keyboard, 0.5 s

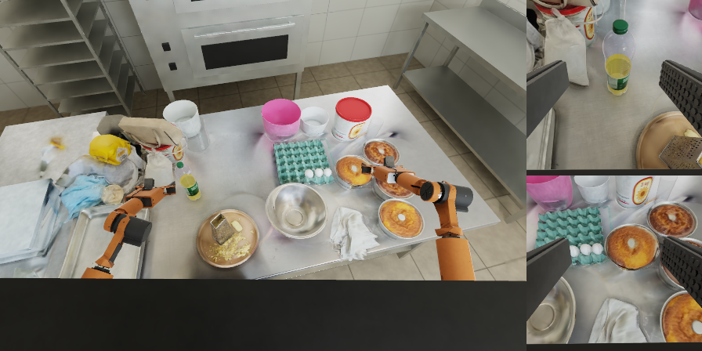R 396 747 561, -1 66 75, 100 3 -1, 72. L -388 787 514, 0 64 76, 100 -1 1, 73. Base. Camera 1123, -1 82 57, 100 2 0

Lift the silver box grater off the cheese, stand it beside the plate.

L> d6 s1 e1 B 4 -1 -0.1
